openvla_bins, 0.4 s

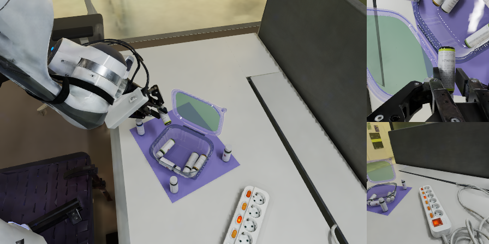R -72 -30 820, 62 37 69, -75 54 38, 23. Camera 779, 0 -62 -78

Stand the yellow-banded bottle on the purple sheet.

114 108 142 164 152 170 0
